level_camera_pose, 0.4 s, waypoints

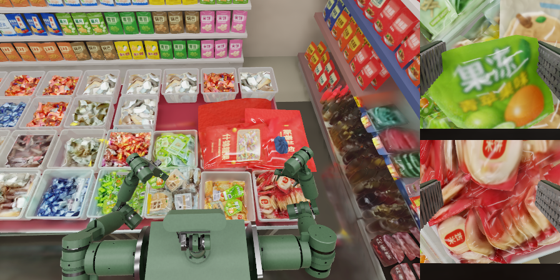R 406 1187 509, 2 100 5, 92 0 -40, 82. L -267 1177 560, 15 95 27, 78 5 -62, 75. Camera 1403, 0 83 55, 100 0 0
R601797377502600505592500460082 L433794390515595527578505438075

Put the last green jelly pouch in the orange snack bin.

R601797377502600505592500460085 L473795385527594523563501422070
